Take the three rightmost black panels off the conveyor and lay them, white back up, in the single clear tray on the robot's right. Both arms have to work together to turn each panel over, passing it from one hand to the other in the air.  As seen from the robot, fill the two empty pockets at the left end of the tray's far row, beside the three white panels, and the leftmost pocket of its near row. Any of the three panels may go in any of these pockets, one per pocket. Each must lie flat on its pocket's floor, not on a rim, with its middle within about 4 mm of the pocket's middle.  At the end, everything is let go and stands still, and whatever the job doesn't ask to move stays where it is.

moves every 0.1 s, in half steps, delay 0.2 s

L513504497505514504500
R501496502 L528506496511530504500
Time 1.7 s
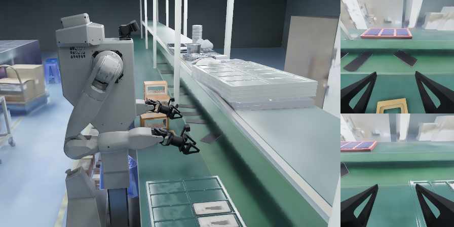C520 R538683618592537512512501401089e380673603 L520682740593535510511499401089e364673718

R501494502 L537506502516536505500
L537502509518534504500
L536504505516534505500
L536506505516536505500
L537506502518536507500
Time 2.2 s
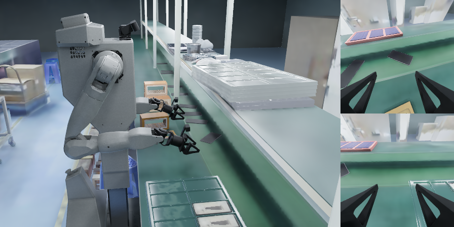C520 R538683618592537512512501401089e380673603 L528684739591539488483509402089e371673737

L539504505516534505500
L539502505516534505500
L539502505516536505500
L538502506518536504500
L540500509517534502500
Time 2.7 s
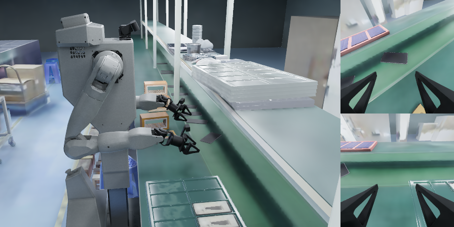C520 R538683618592537512512501401089e380673603 L536687736581548465452518414089e384670760

L540502509515534503500
L540502507516534505500
L543500510518534504500
L544498511517534502500
L543500513514534502500
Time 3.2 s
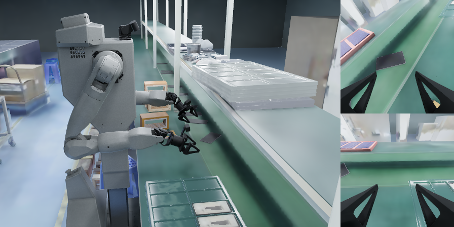C520 R538683618592537512512501401089e380673603 L544690735564557448426524437089e401663777

L541502511515532503500
L543502510515532503500
L545500509515534503500
L547500509514534502500
L547502509517534502500
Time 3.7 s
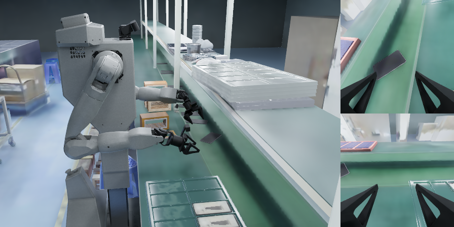C520 R538683618592537512512501401089e380673603 L551693735543566438410526466089e421657784

L546506507515536503500
L546506505515536503500
L548508501512536503500
L549508495512536503500
L548512496512534503500
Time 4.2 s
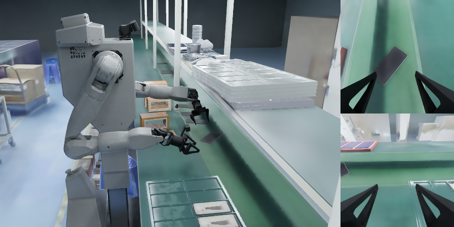C520 R538683618592537512512501401089e380673603 L559697736519576438403524499089e441653783

L548514496512534503500
L545518496512534503500
L545522496512534503500
L542520493511532504500
L537516492510526503500
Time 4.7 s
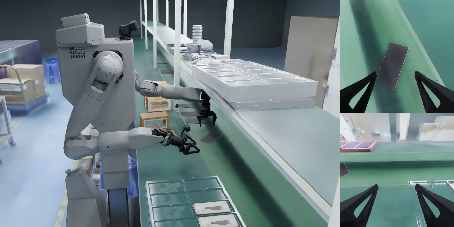C520 R538683618592537512512501401089e380673603 L568704737496584445407517532089e461648775

L531512491507520502500e558470473
L518506497503512500500e535474493
L517500502503508500500
L517500502503508500500
L515508503504510502500
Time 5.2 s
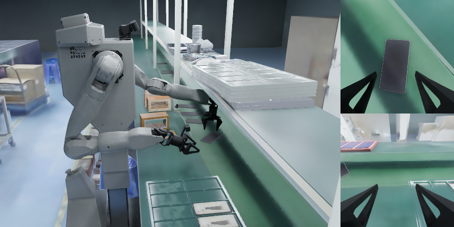C520 R538683618592537512512501401089e380673603 L573708735486586452413512548089e475643767

L514508492503512500500
L514508489503512500500e531478484
L512508493504512502500e532474486
L514498502503506500500
L514490502
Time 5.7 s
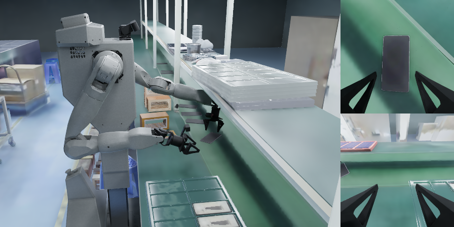C520 R538683618592537512512501401089e380673603 L574713735478588458419507558089e480640763

L506494498
hold
hold
hold
L496506495
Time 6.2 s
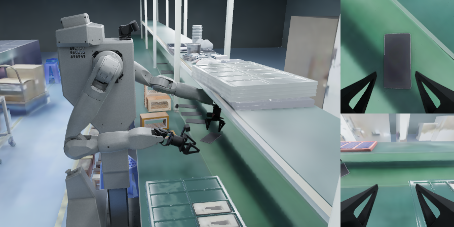C520 R538683618592537512512501401089e380673603 L577711736479589459419508558089e482638762

L495510496
L490516497
L490516497
L489516496
L490516497e497494512
L490518497e498492514
L495508504
L502500509
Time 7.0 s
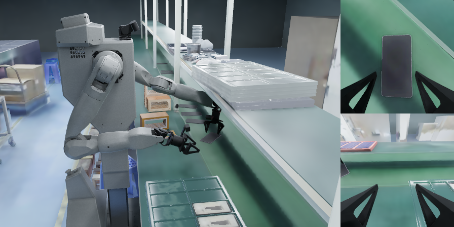C520 R538683618592537512512501401089e380673603 L573717732477588458420507559089e482639762

L498506507499498498500
L496510501
L496510501
L494514502
L495514504
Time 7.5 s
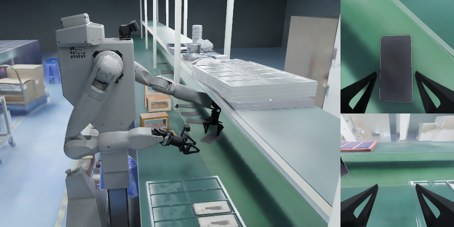C520 R538683618592537512512501401089e380673603 L573717733479588457419509558089e481638763

L498514504e502494503
L498512504e504492505
L499506506
L502504506
L501506504
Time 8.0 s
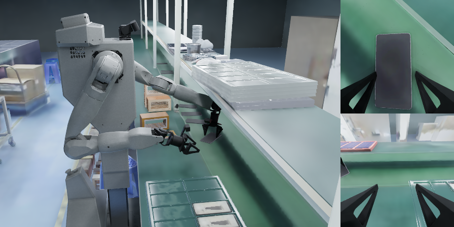C520 R538683618592537512512501401089e380673603 L572720733479588457419508558089e481638763

L501508504
L500500500
L500500500
hold
hold
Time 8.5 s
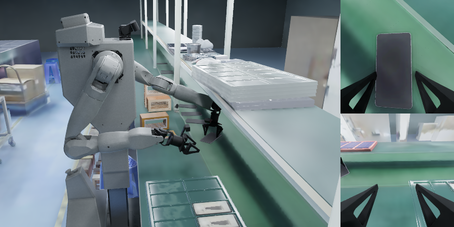C520 R538683618592537512512501401089e380673603 L573720733479588457419509558089e482638763

L506502498
L511500494
L509500495
L511500491500500500500
L513500490
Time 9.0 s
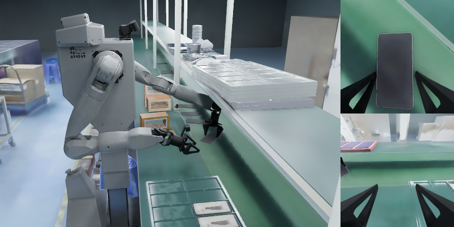C520 R538683618592537512512501401089e380673603 L574720732478588457419508558089e483638761

L513500490
L508504491502500503500
L507506492506500508500
L505508494506500508500
L504508495506500508500
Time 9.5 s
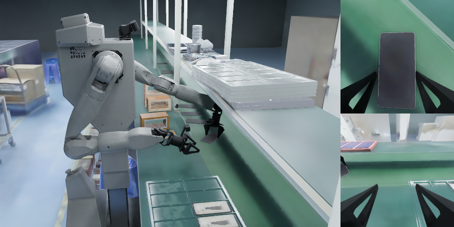C520 R538683618592537512512501401089e380673603 L575721732475588459418503558089e486637757

L502504496502500503488
L500506497501500502488
L497506500500500500493e502494503
L497506500500500500493e502494503
L498506501500500500493
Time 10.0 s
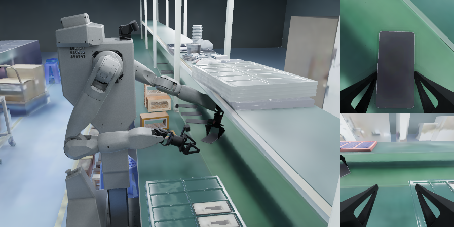C520 R538683618592537512512501401089e380673603 L576721731472588461419500558085e489636753

L497506500
L497506500
L497506500
L497506500
L497506500
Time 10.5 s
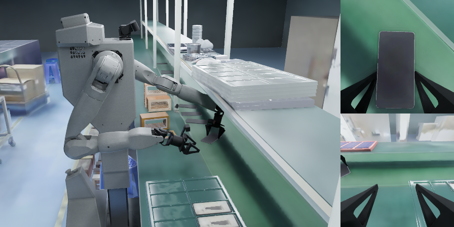C520 R538683618592537512512501401089e380673603 L576721731472588461419500558085e489635754

R498498514508498504500 L497494500
R496496528516494508500 L497482500
R499494531516494508500 L483458488496494505490
R502492526512496506500 L472438484493488513490
R501492522512496506500e510504497 L467430487491484515504
R499494516510498503500e506502488 L477456500495490509500
R499496518508498504500 L475456494493490510500e482482552
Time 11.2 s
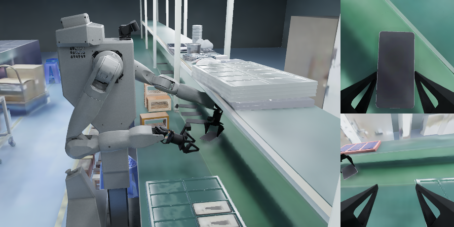C520 R537682624589540520515514402089e381674605 L571712726469584456415496552085e485635761

R499498518510496507500 L468446484491484515490e480478556
R501494524513496507500 L467432477491484515490
R500490530516494505500 L476426486488480517504
R500490536519494508500e513506497 L469438486486476521500
R498492537520494510500e515506493 L464454482484474525500
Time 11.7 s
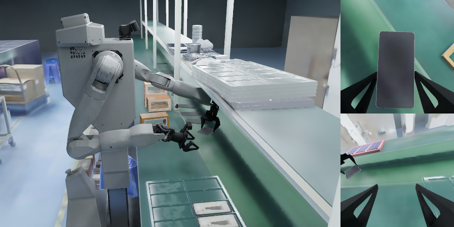C520 R537681629586542527518525405089e383674605 L564699721466577445409489541085e479634772

R500490536517492509500 L459466483484474528490e473490541
R501490534517494509500 L462474484484474528490e475488540
R500490536519494508500 L473468491487474525504
R499488538520494507500e515506493 L483458491484474522500
R499492538520494510500e517506479 L479466486483474523500
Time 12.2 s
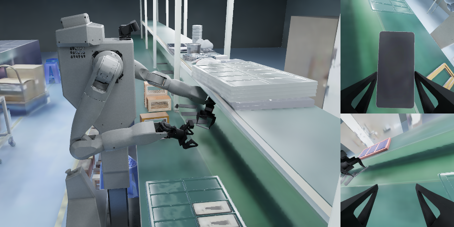C520 R536679638581544539520542412089e386676607 L555692715465560428407471521085e472634780

R500494533517492509500 L471478485484474525490
R502492532516494508500 L466486486484474528490e460504531
R500492536519494508500e517506492 L467484487484474528504e460502531
R498496537520494510500e518506481 L475480491485474527500
R498498534516492511500 L480472490484474525500
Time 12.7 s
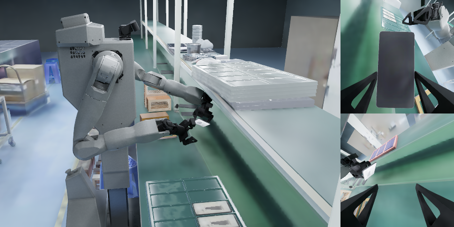C520 R536676648575541551520560423089e389677608 L550686710474542413412453503085e463636786

R500498530516494511500 L476480488484474525490
R501494537520494510500e518506491 L470486488482476526490
R499494538520494510500e520506474 L469488486484476528504
R499498531515492509500 L470488488484474528500
R502498526516494511500 L473484488482474526500
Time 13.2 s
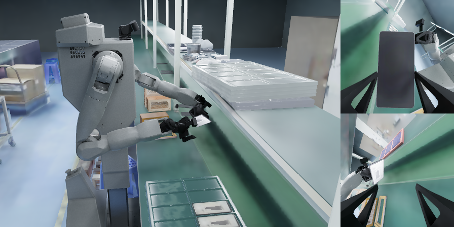C520 R534674659567537564520574436089e393678608 L546681707489526404425434491085e452640790

R500494536520494510500e518504491 L470484488482476526490
R499492538520494510500e520504474 L471488485482476526490
R497498532517492509500 L471486485482476526504
R506500524515496509500 L471488485482474526500
R501496534519496511500e522504483 L471488485481474527500
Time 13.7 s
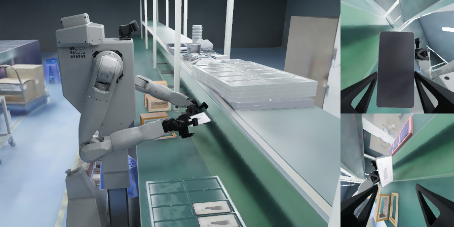C520 R534672666560532573517585449089e397679604 L542677703509512401445418484085e438645793

R499492541520494510500e526504468 L468488484481476527490
R498496534516492508500 L469488483482476526490
R506502521515494509500 L469484483482476526504e448496515
R501496534519494511500e524502476 L473482485481474525500e451494515
R498492540520494510500e529502462 L475484487483476523500
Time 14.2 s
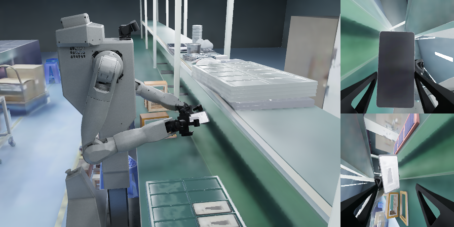C520 R534671674555524580511593465089e402680601 L537674700532504405470406486085e423648794

R498498530515492509500 L479482489484476522490
R505504514510496507500 L477488487486480521490
R505500519510498507500e524500469 L481488489487484515504
R502496516508498504500e526498452 L491490495491492507500
R500502507503496500500 L495490496493492508500
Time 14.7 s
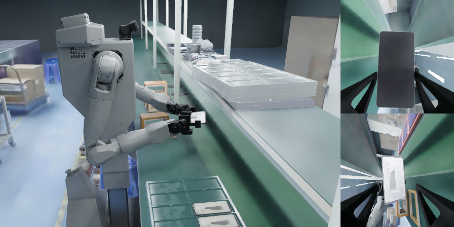C520 R532668684548514586504598481089e406680598 L532672696550501413490401493085e412648795

R508506497502500503500 L496488498492490509490
R503502510506498505500 L494482495492488509490e474510490
R499496518509498505500e520498480 L490490493491490512504e469514486
R501498517508498504500e522498473 L488492491490490510500
R501502504 L488494484492496506500
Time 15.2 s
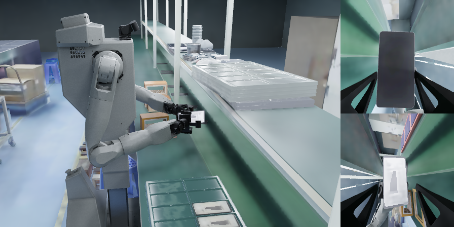C520 R533668686547511588502599486089e409680594 L532671698557502418497400495085e408649795

R508506494 L495494491494498502490
R502504499 L503492498
L504490499496500498504
L504490499
L504490499
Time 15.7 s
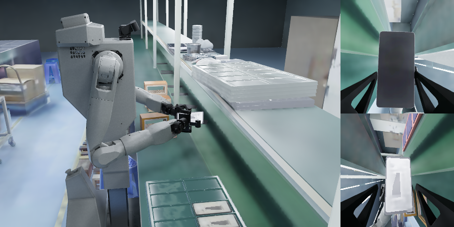C520 R532668687546511588502599487089e411680592 L530671696558502419500400498085e405650793

L504492499497500500490
L503494500
L500498500500500500504
hold
hold
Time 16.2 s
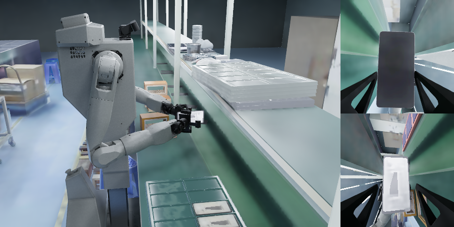C520 R532668687546511588501599487089e412680592 L530670696558500419500400499085e406650793

R515502519 L500500500500500500490
R524502534498500497500
R522498531 L500500500500500500504
R515492529
R512498526e520502507
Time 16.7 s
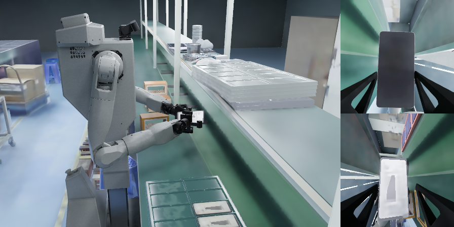C520 R536669691546512588503599485089e415681593 L530670696558500419500400499085e406650793

R509500518e517500499 L500500500500500500490
R505502514
R503506510 L500500500500500500504
R503508508
R502508503
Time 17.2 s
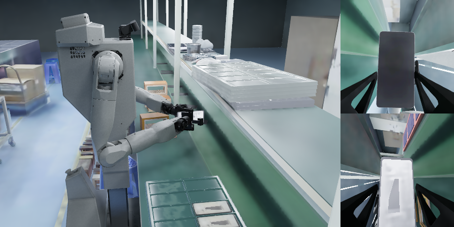C520 R537669695546511588503599486089e418681596 L530670696558500419500400499085e406650793

R501510502 L500500500500500500490
R500510503504502502500
R498510504507502502500 L500500500500500500504
R498508504510500503500
R498508504510500503500
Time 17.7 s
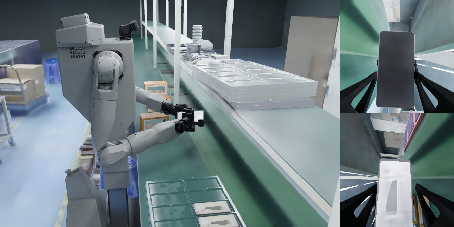C520 R538670696546508588503599489089e418681596 L530670696558501419500400499085e406650793

R498506504510500503500 L500498500500500500490
R499504506510500503500
R498502507510500503489 L500498500500500500504
R496496505508500504489
R497498502505500504494
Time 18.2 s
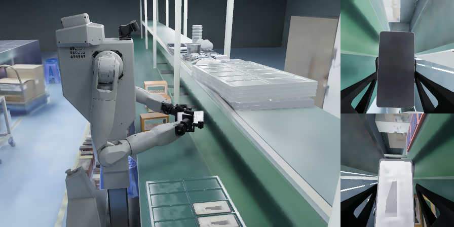C520 R538670697546500589503600499085e417682597 L530670696559501419500400499085e406650793

R495500504504500502494 L499498498500500500490
R495500504502500503494
R497498502502500503504 L499496498499500498504
Re501500494
R497498502e501500494
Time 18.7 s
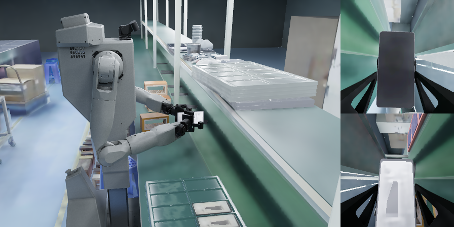C520 R538670697546500589502600499085e417682598 L530671696559502419501400499085e406650793

L500498500499500498490
R498498504
L500498500499500498504
hold
hold
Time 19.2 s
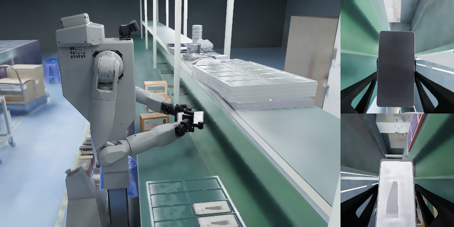C520 R538670697546500589501600500084e417682598 L530671695558501419501400499085e406650793

L500500500500500500490
hold
L500500500500500500504
L500500500500500500514
L500500500500500500506
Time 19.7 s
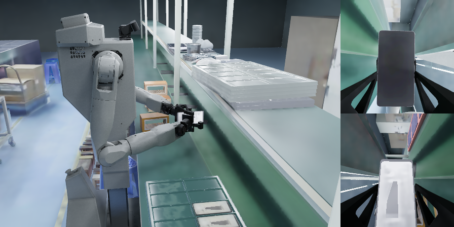C520 R538670697546500589501600500085e417682598 L530671696558501419500400499085e406650794

hold
R502504496 L500510500
R502502496 L500506500
L500506500
R501502492 L499504511
